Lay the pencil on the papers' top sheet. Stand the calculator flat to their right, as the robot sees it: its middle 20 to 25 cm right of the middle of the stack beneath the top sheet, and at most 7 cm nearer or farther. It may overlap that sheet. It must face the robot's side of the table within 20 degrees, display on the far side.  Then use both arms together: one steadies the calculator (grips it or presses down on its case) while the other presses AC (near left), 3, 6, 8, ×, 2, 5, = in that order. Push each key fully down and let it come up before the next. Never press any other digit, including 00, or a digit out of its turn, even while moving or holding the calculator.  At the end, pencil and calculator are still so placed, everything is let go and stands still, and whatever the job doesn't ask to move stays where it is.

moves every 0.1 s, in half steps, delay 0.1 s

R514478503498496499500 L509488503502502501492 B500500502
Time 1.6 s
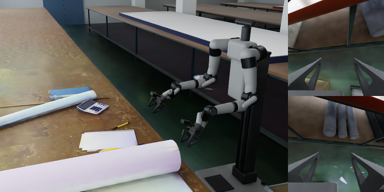C520 R511724791427567486465481592089e626670821 L557723656436567462468522592089e664669706

R534462501494492498500 L522480503504504501491
R542450502495492496495 L528474504506504500484
R551462505496494492495 L542484502506502496490
R552462497496494494500 L539482505505502498500
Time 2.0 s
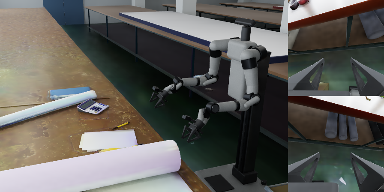C520 R515713791427566482462483591086e629671826 L559716658433565465469519593072e668670706

R551458492495494496500 L534478505504504499491
R551458486496494494500 L537478504505504498491
R550460484496494494500 L535478504505502498495
R557448471495492496494 L538470507504504499490
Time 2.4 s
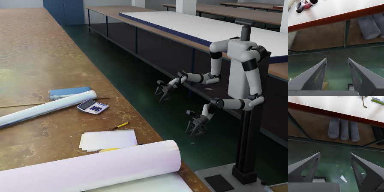C520 R524701790428566477459486590084e635672830 L564709659431565468471515594061e674670705

R565442459494492494494 L541464510506506500490
R566440443493492495494 L543460511507504498485
R562444437495492496500 L540460512507504498490
R555460432493492495495 L534464512506504500485
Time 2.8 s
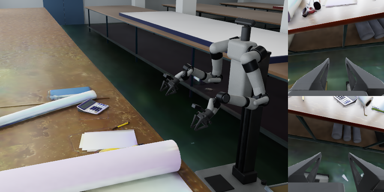C520 R535687782430565472454489588076e638672830 L570698661428564473473511596043e681671705

R541468442493494495500 L531472509505504498490
R536470445495496496500 L528478510505504498495
R536472440494496498500 L525474507504504499490
R531470437496494499500 L525472507505504498490
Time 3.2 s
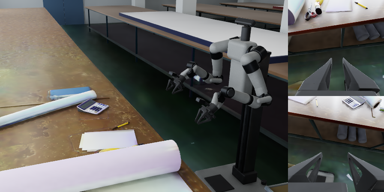C520 R544681770433566466451494587072e638673827 L575690663426563476475507597028e684671705

R529476440498494499500 L523472508505504498495
R529476436496494499494e503496454 L519470507504504499491e516482491
R523478447496496499494 L518474508505504498491
R520484454 L514474503501502498495
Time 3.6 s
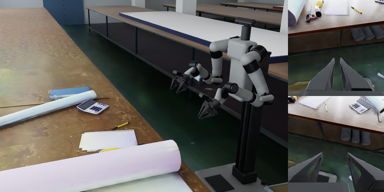C520 R550676758434565462447496585068e637673822 L578683664425563480477503597013e687669704

R516488465499498497500 L512482502
R513490469 L510486501503502499500
R509492475498498499500 L508492503505504498490
R510492478 L508494503503504497490e507488481
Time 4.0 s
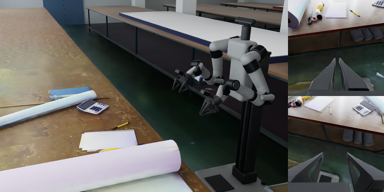C520 R553673751435564459446498584066e637673815 L579679665424563481478502598006e687668703

R508498482499498497500e509502474 L506492502e509486480
R507498479e510502472 L506492494499500497500
R512498479497494497500 L504490495
R513500481497494497500 L503488497500500500500
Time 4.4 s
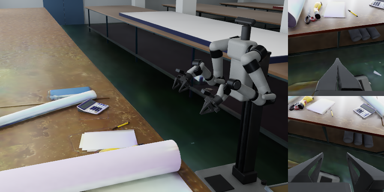C520 R553671748434563458445498584066e638674811 L580678666424563484480500598000e688667702

R510500482e509502480 L503488499
R510500484e509502480 L505494498e506488483
R510504491 L505498498e506488483
R508504494 L505502491
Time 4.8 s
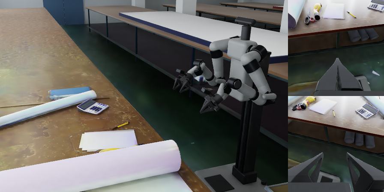C520 R553671746435563457444498583066e639674809 L580677667424563485480499598000e688667701

R506504494 L503500492
R506504494 L503500492
R506504494 L503500492
R506502496 L502500494
R506500496 L502498494
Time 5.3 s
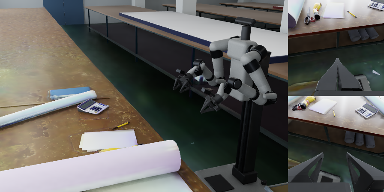C520 R554671746435563457444499583066e639674809 L580677666424563485481499598000e689666700

R503498497
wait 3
B505499500
B509498500
B514497500
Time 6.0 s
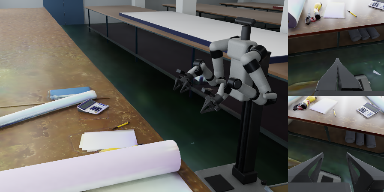C520 R554672746436563456443499582066e638674809 L580677666424563485480500598000e689666700

B517496501
B518495500
B519495500
B519495500
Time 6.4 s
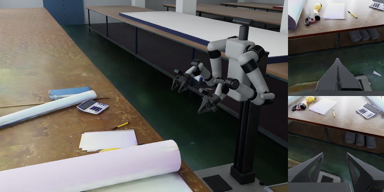C520 R550672745436563456443500582066e635674808 L576677665424563485480500598000e685666699

B519495500
B518495500
B518495500
B518495500
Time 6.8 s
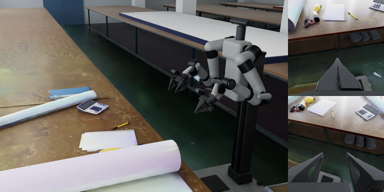C520 R545672745436563456443500582066e629674808 L571677665424563485480500598000e679666699

B518495500
B519495500
B519495500
B519495500
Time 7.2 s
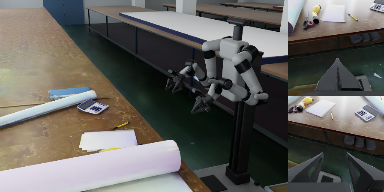C520 R540672744436563456443500582066e625674807 L566677664424563485480500598000e675666698

B519495500
B518495500
B518495500
B518495500
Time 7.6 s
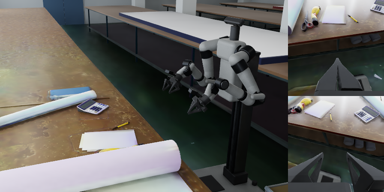C520 R535672744436563456443500582066e619674807 L561677663424563485480500598000e669666698

B518495500
B518495500
B518495500
B519495500
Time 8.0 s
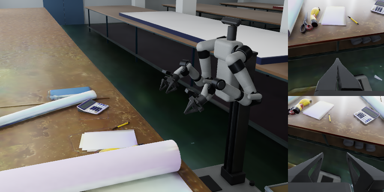C520 R530672743436563456443500582066e615674806 L556677663424563485480500598000e665666697

B519495500
B519495500
B519495500
B518495501
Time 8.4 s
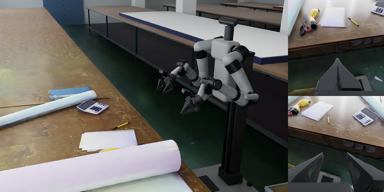C520 R524672742436563456443500582066e609674806 L550677662424563485480500598000e659666696

B518495500
B518495500
B518495500
B519495500
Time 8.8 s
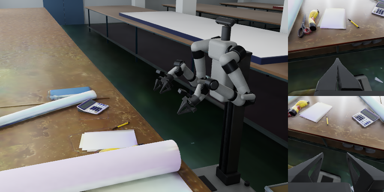C520 R519672742436563456443500582066e604674805 L546677662424563485480500598000e654666696

B519495500
B519495500
B519495500
B518495500
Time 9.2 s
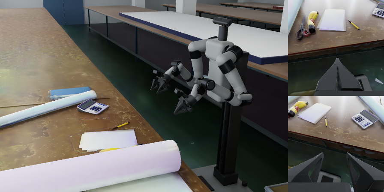C520 R514672741436563456443500582066e599674805 L540677661424563485480500598000e649666695

B518495500
B518495500
B518495500
B518495500
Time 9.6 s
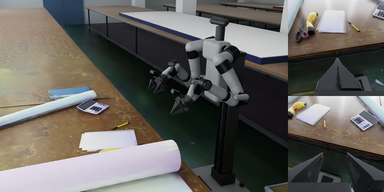C520 R509672741436563456443500582066e594674804 L536677661424563485480500598000e644666695

B519495500
B519495500
B519495500
B519495500
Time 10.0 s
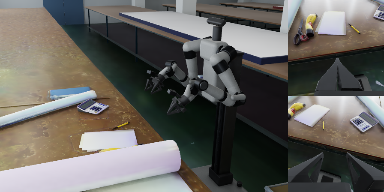C520 R504672740436563456443500582066e589674804 L530677660424563485480500598000e639666694

B518495500
B518495500
B518495500
B518495500
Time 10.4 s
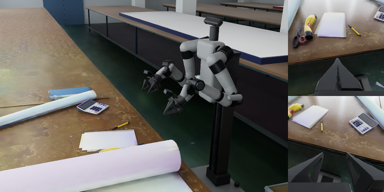C520 R499672740436563456443500582066e584674803 L526677660424563485480500598000e634666694

B519495500
B519495500
B519495500
B519495500
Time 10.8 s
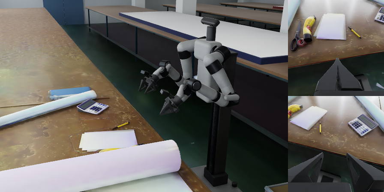C520 R495672739436563456443500582066e580674803 L521677659424563485480500598000e630666693

B518495500
B518495500
B518495500
B518495500
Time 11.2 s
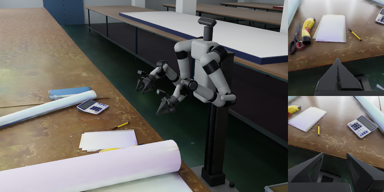C520 R490672739436563456443500582066e575674802 L516677659424563485480500598000e625666693

B518495500
B519495500
B519495500
B519495500
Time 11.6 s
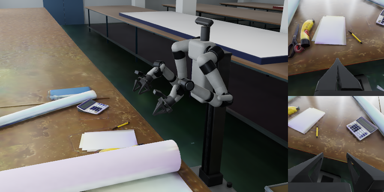C520 R485672738436563456443500582066e570674802 L511677658424563485480500598000e620666692

B519495500
B518495500
B518495500
B518495500
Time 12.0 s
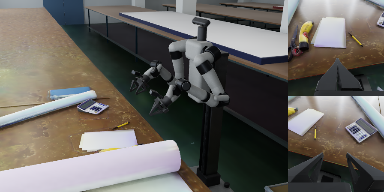C520 R479672738436563456443500582066e564674801 L505677658424563485480500598000e614666692

B518495500
B519495500
B519495500
B519495500
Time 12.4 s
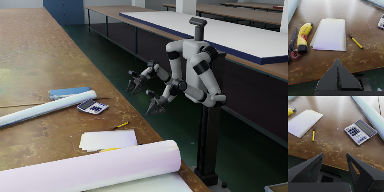C520 R474672737436563456443500582066e559674800 L501677657424563485480500598000e609666691

B518495500
B518495500
B518495500
B518495500
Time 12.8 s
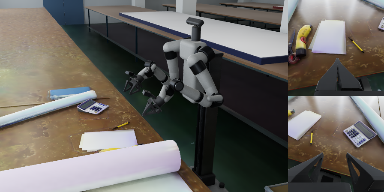C520 R470672737436563456443500582066e555674800 L496677657424563485480500598000e605666691

B519495500
B519495500
B519495500
B518495500
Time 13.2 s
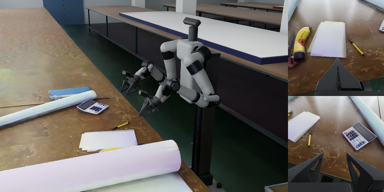C520 R465672736436563456443500582066e550674799 L491677656424563485480500598000e600666690

B518495500
B518495500
B518495500
B519495500
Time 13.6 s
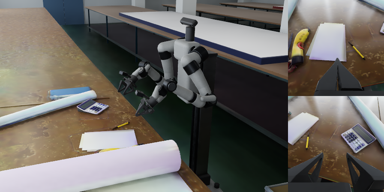C520 R460672736436563456443500582066e545674799 L486677656424563485480500598000e595666690

B519495500
B519495500
B518495500
B518495500
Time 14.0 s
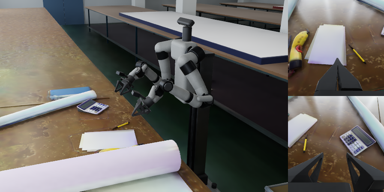C520 R454672735436563456443500582066e539674798 L480677655424563485480500598000e589666689

B518495500
B518495500
B519495500
B519495500
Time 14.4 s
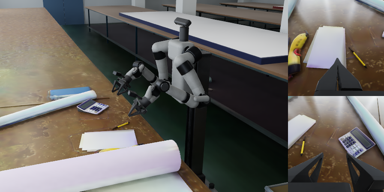C520 R450672735436563456443500582066e535674798 L476677655424563485480500598000e585666689

B519495500
B518495500
B518495500
B518495500
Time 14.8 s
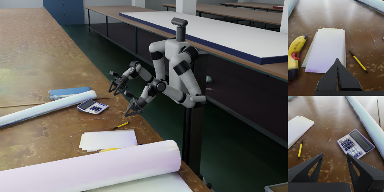C520 R445672734436563456443500582066e530674797 L471677654424563485480500598000e580666688

B518495500
B519495500
B519495500
B519495500
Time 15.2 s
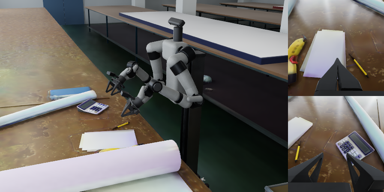C520 R440672734436563456443500582066e525674797 L466677654424563485480500598000e575666688

B519495500
B518495500
B518495500
B518495500
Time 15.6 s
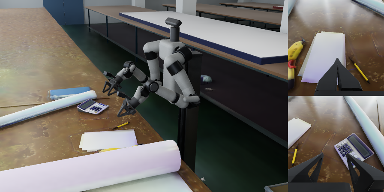C520 R435672733436563456443500582066e520674796 L461677653424563485480500598000e570666687

B518495500
B518495500
B519495500
B519495500
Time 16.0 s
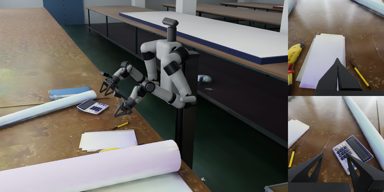C520 R429672733436563456443500582066e514674796 L456677652424563485480500598000e564666687

B519495500
B514496500
B509497500
hold
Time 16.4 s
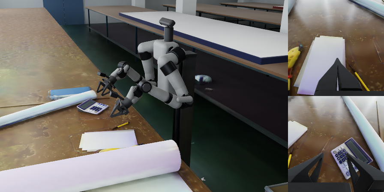C520 R425672732436563456443500582066e510674795 L452677652424563485480500598000e560666686

hold
hold
hold
R515502480501492498492 L498488489
R529508459503486499492 L496480475
